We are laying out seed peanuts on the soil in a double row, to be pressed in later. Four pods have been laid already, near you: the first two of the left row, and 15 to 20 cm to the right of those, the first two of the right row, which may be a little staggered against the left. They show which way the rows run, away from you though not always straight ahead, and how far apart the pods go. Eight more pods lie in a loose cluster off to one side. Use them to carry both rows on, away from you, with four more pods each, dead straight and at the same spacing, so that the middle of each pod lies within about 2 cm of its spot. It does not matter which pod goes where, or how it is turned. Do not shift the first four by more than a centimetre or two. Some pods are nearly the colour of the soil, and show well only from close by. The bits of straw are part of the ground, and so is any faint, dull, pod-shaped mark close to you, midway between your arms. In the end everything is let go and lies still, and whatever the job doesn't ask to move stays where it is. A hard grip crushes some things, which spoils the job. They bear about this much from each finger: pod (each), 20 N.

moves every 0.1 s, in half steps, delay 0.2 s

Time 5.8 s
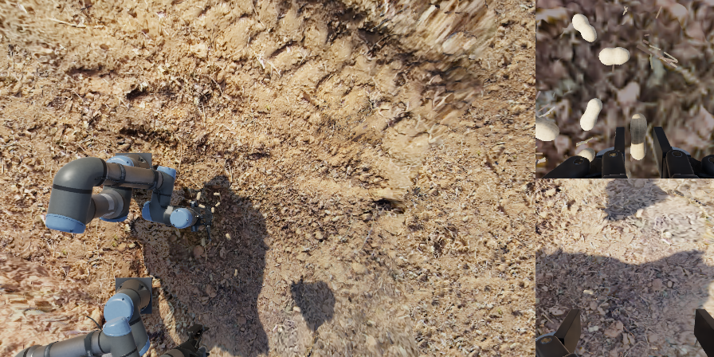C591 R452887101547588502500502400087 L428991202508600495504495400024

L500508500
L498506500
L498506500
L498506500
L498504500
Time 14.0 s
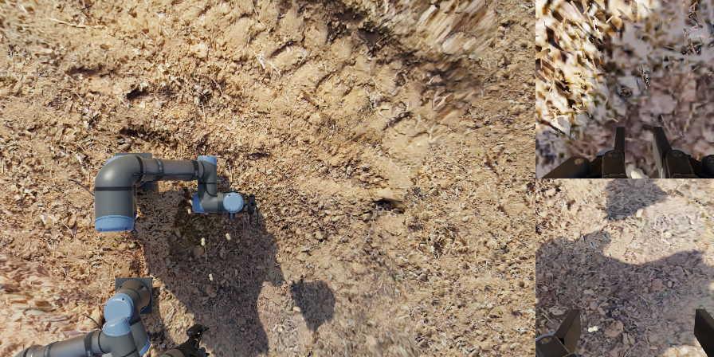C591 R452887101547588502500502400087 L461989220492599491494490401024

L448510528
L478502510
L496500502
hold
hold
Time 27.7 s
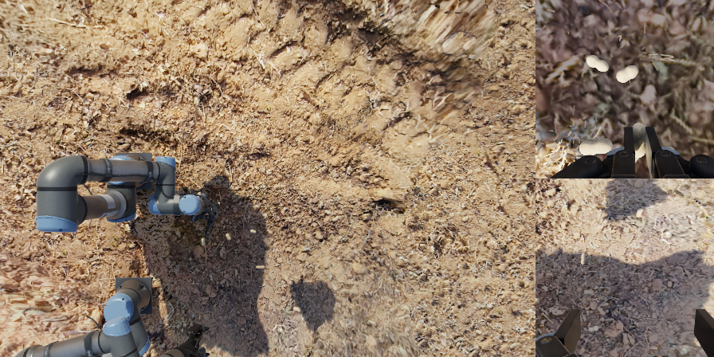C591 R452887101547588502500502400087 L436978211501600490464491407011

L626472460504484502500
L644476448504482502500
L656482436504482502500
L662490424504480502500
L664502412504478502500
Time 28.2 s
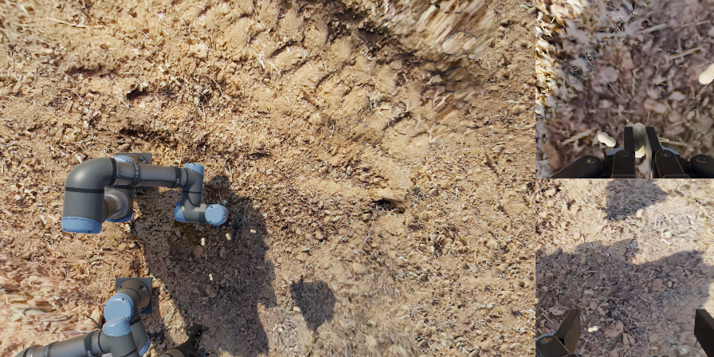C591 R452887101547588502500502400087 L466973201501600492476493403011

L660516400504478500500
L654528390504478500500
L642538384504478500500
L628546380504478500500
L610554382504478500500
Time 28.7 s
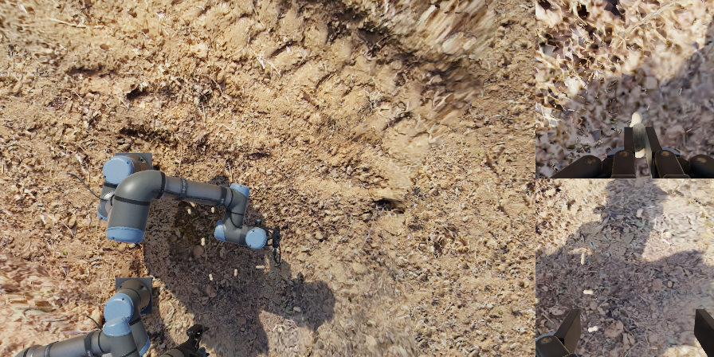C591 R452887101547588502500502400087 L502976179502600496493496400011

L592558386504480498500
L574558396502482498500
L558554408502486498500
L542548424502488500500
L528536442502492500500
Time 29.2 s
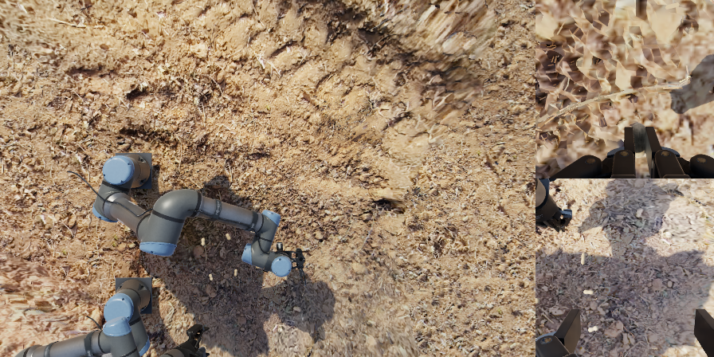C591 R452887101547588502500502400087 L523989154503600498508498400011

L516524464
L506510484
L500504496
hold
hold
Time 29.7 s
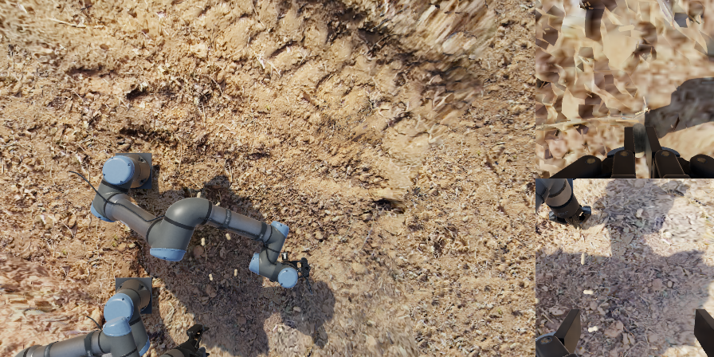C591 R452887101547588502500502400087 L527994146504600499512499401011

hold
L500502500
L500504500
L500506500
L500506500
L500506500
L500508500
L500508500
L500508500
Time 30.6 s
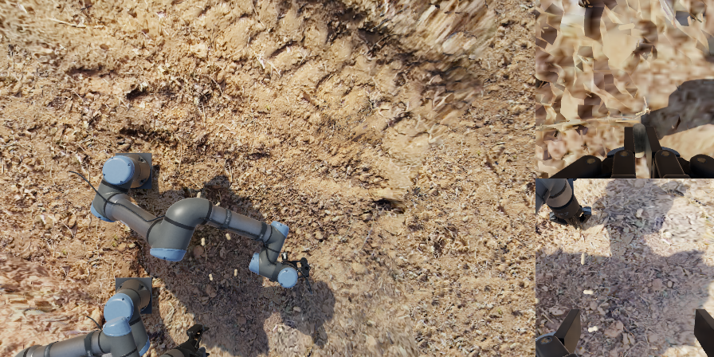C591 R452887101547588502500502400087 L527995146503600499512499401011

L500506500
L500506500
hold
hold
hold
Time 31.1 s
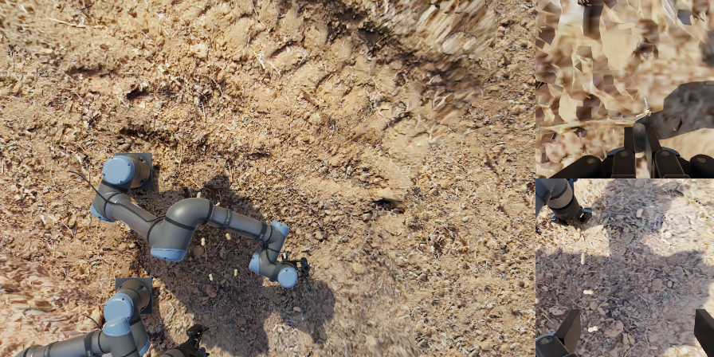C591 R452887101547588502500502400087 L527996146503600499512499401011

L500502500500498500512
L500500500500498500512
L500482500500498500510
L498464500
L484430512
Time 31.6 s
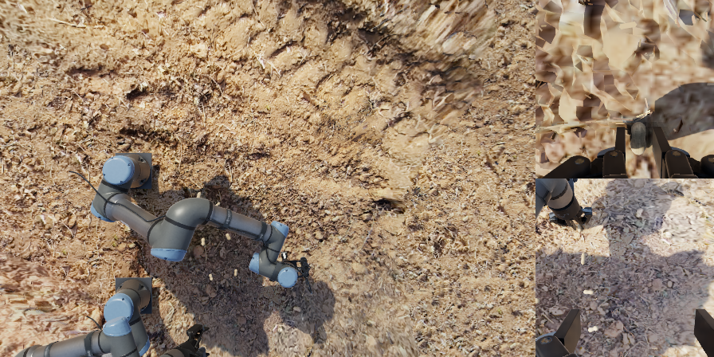C591 R452887101547588502500502400087 L526996146503600499513499401023

L472406524
L476430522
L492468512
L502496502
hold
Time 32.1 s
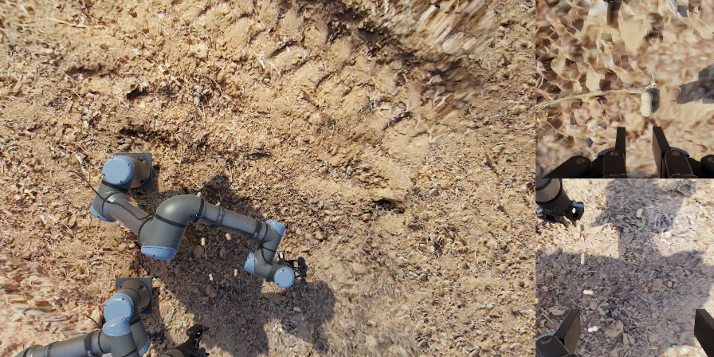C591 R452887101547588502500502400087 L522983149503600499513499401023

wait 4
L498498506
L490498526500496500500
L478498552500492502500
L466498580498486504500
L452498600496482506500
L434500616496476506500
L416502626496474506500
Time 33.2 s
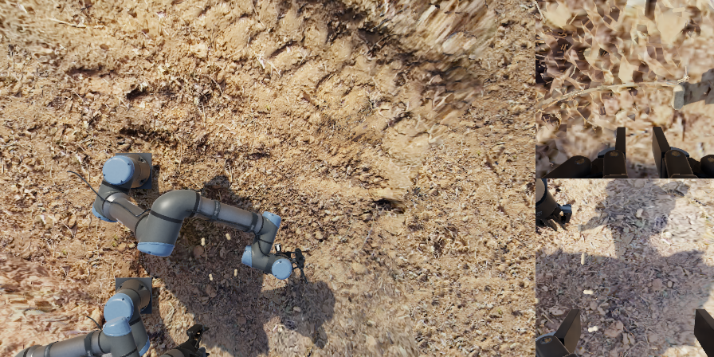C591 R452887101547588502500502400087 L517982162501600498520498402023

L400506630496472508500
L384508630496472508500
L370512624496470508500
L358516616496470508500
L354520602496470508500
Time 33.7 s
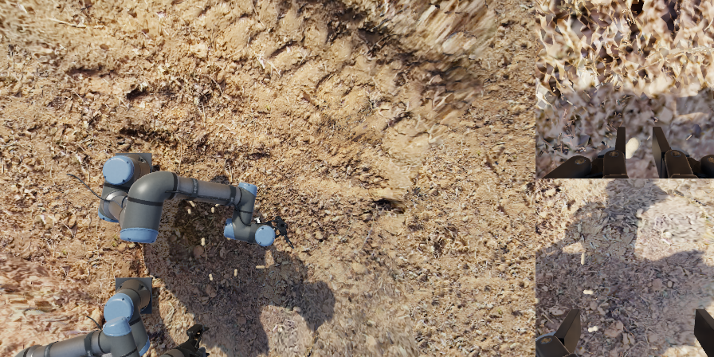C591 R452887101547588502500502400087 L494983191496600495541497409023

L356520586496472506500
L362522570496476506500
L374522556496478504500
L394520540496482504500
L420514528498486502500
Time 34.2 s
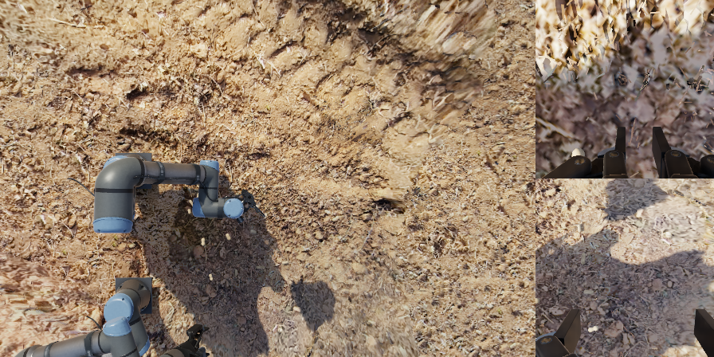C591 R452887101547588502500502400087 L462988211492599491559497420023

L450510516498492502500
L478506506
L494502500
hold
hold
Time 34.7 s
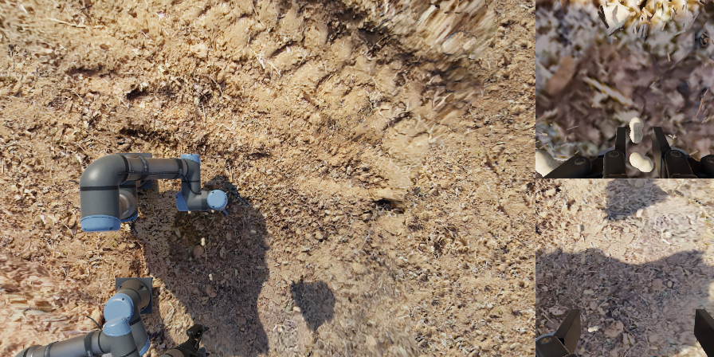C591 R452887101547588502500502400087 L451990215491599489565497424023

hold
L498502500
L498504500
L498506498
L500508498
L498508498
L498508500
L498508500
L498508500
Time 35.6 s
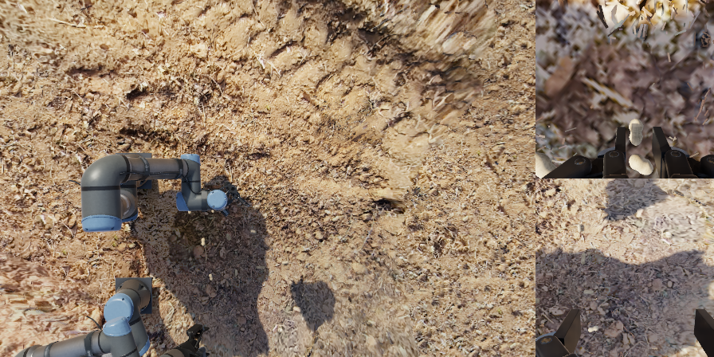C591 R452887101547588502500502400087 L451991214492599489565497424023

L498508498
L498506498
L498506498
L498506500
L498508500
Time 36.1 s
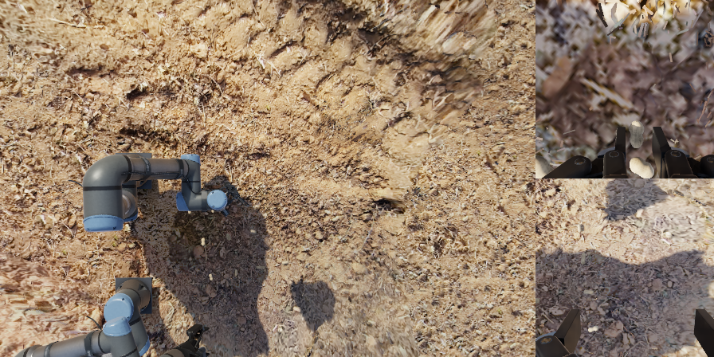C591 R452887101547588502500502400087 L451992214492599489565497424023

L498508500
L498508498
L498508498
L498508498
L498506500
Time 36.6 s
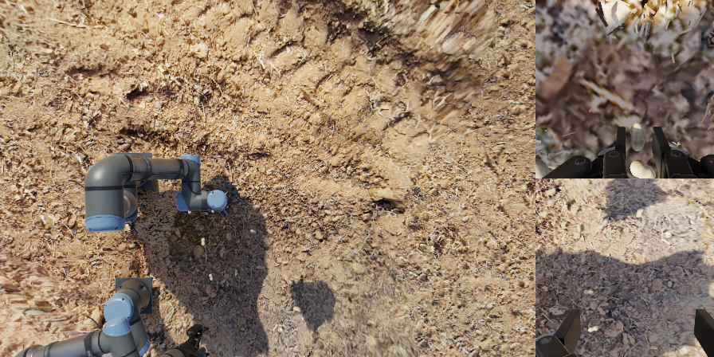C591 R452887101547588502500502400087 L450994214492599489565497424023

L498504500
hold
hold
hold
L500500500500500500487
L500500500500500500487
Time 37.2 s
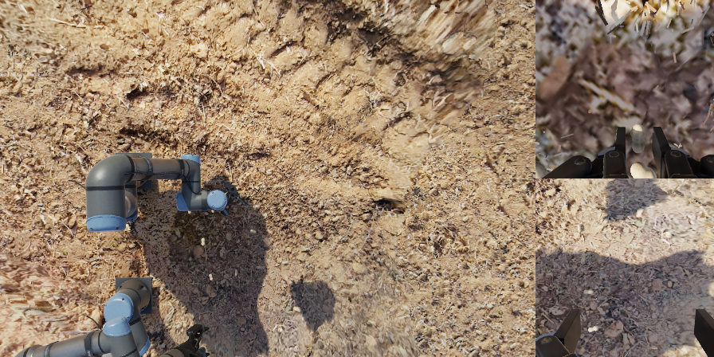C591 R452887101547588502500502400087 L450994214491599489565497424023

L500500500500500500489
hold
L502482502
L504464504
L516432490
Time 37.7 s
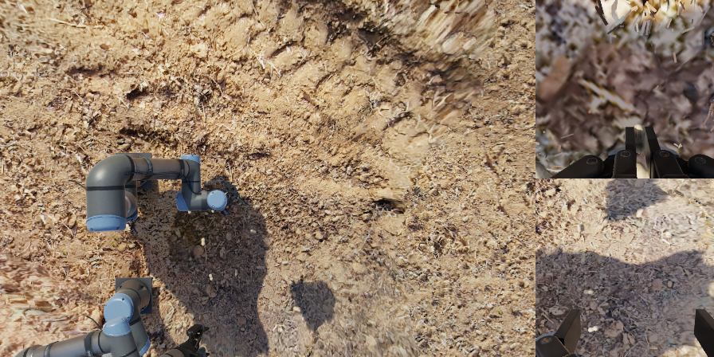C591 R452887101547588502500502400087 L450994214491599489565497424010

L526412476
L522434476
L510470490
hold
hold
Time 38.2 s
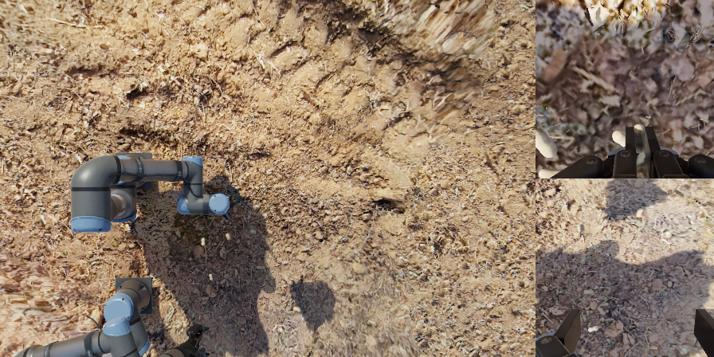C591 R452887101547588502500502400087 L453981211491599489565497424010

L510500498502498500500
L538498494502494500500
L578498486506486502500
L614500478508478502500
L642506466510472502500
L658514458510468500500
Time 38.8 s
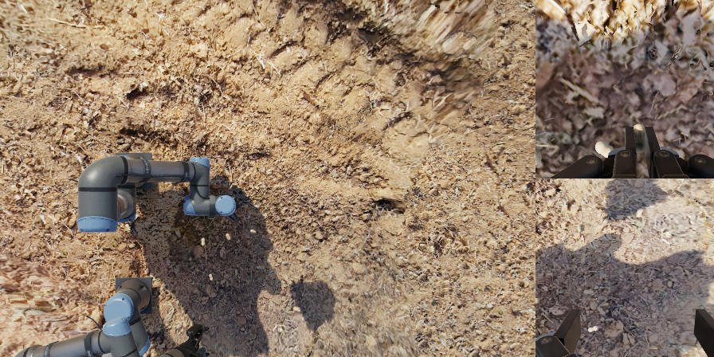C591 R452887101547588502500502400087 L465981209492599491570500429010

L666524446512466500500
L662536440512466498500
L650544434512468498500
L632550436510470498500
L608548440508474498500
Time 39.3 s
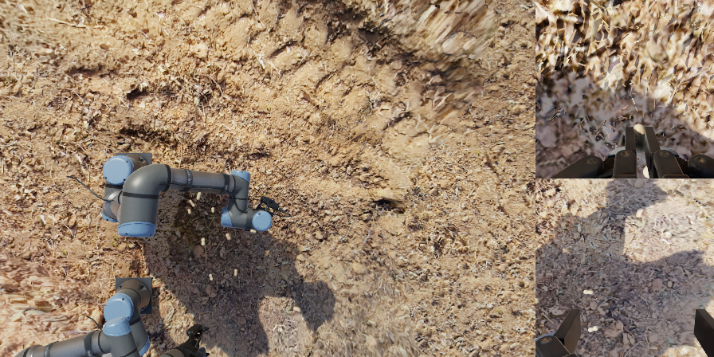C591 R452887101547588502500502400087 L502986197494600498586504450010

L580542452506480498500
L546528468504488498500
L520512486502494500500
L504504496
hold
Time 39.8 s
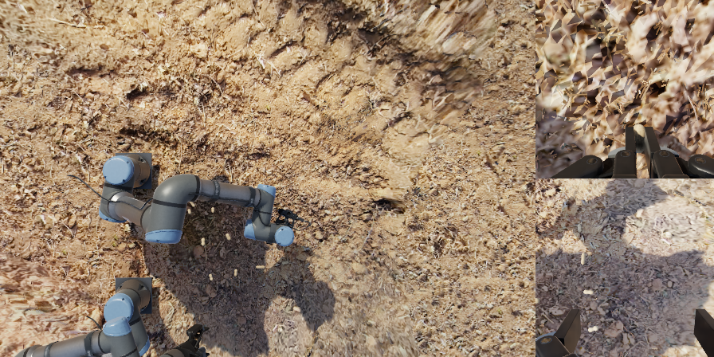C591 R452887101547588502500502400087 L519994187496600501593505463010

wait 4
L500504500
L500506500
L500506500
L500506500
L500506500
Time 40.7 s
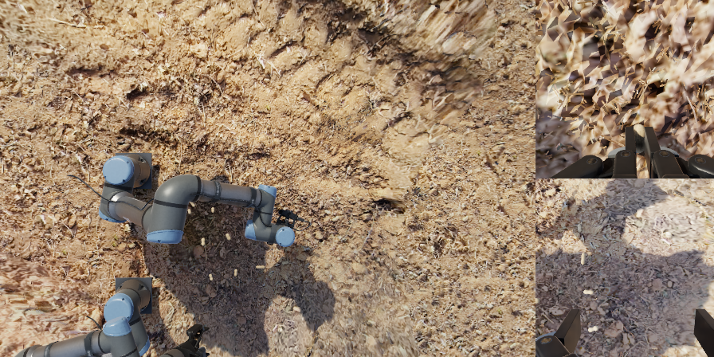C591 R452887101547588502500502400087 L519995187495600502593505463010

L500506500
L500506500
L500506500
L500504500
hold
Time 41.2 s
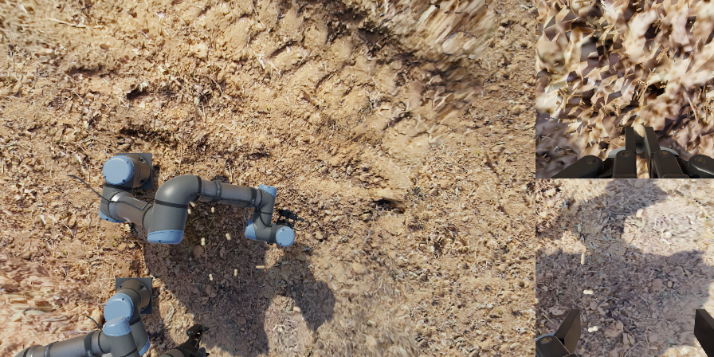C591 R452887101547588502500502400087 L519996187495600502593505463010

hold
hold
L500502500500500500514
L500500500500500500514
L500482500500500500512
L500464500
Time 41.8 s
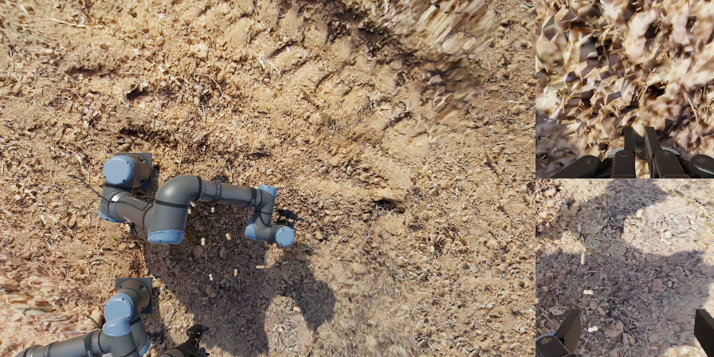C591 R452887101547588502500502400087 L519997187495600502593505463023

L482430506
L464408510
L468432510
L488470506
hold
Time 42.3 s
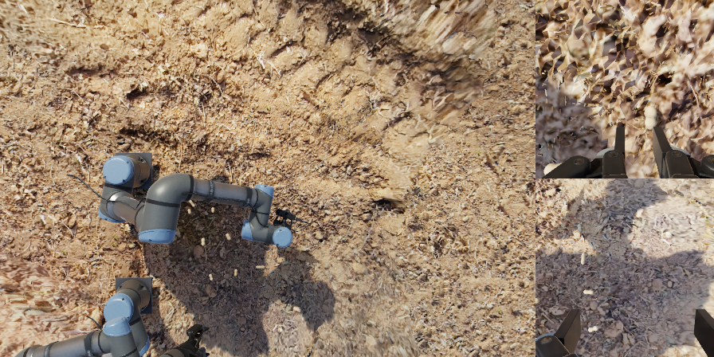C591 R452887101547588502500502400087 L514983188495600502593505463024

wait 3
L492498504500498500500
L470498512500494500500
L438498528498486500500
L406496540496478502500
L378498548496472502500
L354502552496468504500
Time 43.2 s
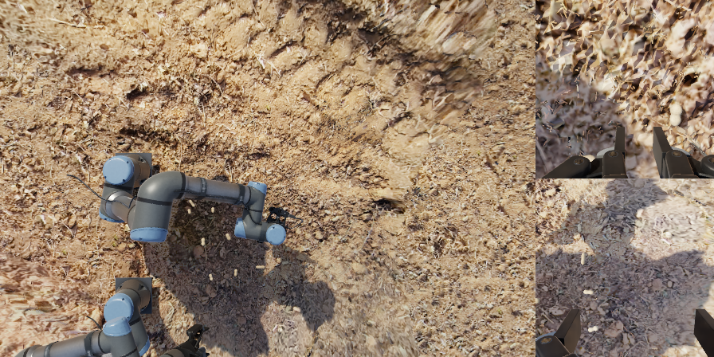C591 R452887101547588502500502400087 L504983193495600500595505470024

L338508552496468504500
L328512551494466504500
L328516543494468504500
L338518534496470504500
L358520526496474504500
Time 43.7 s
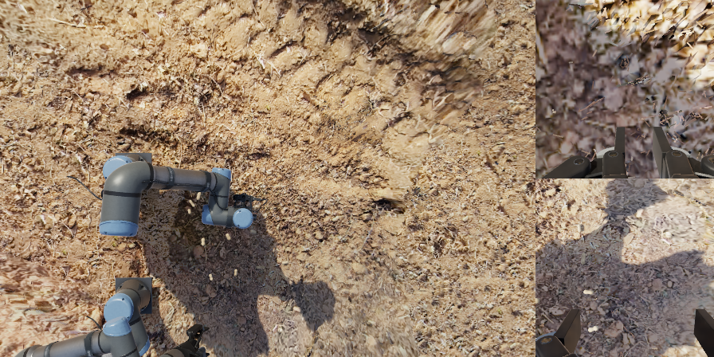C591 R452887101547588502500502400087 L468986204491599495600508495024

L388516518498480502500
L430510510498486500500
L470504504
L494500502
hold
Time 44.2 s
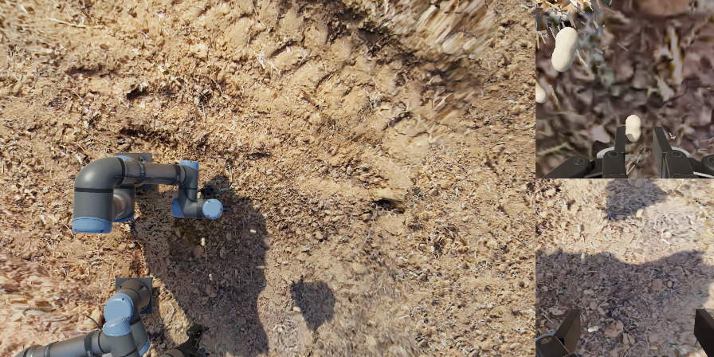C591 R452887101547588502500502400087 L445989208491599492599510509024

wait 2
L500502498
L500504498
L498506498
L498506498
L498506498
L498506498
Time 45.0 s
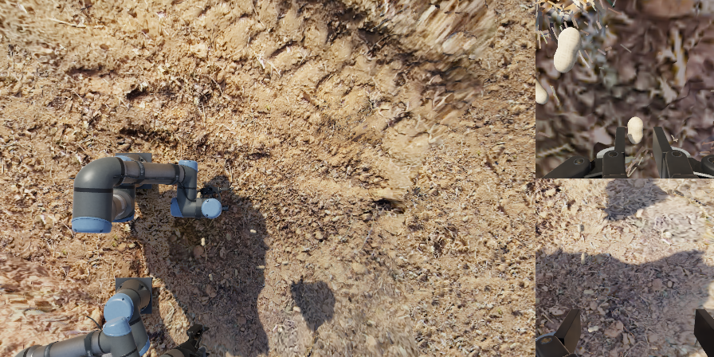C591 R452887101547588502500502400087 L445990208491599492599510509024

L498506498
L498508498
L498508498
L498508498
L498506498
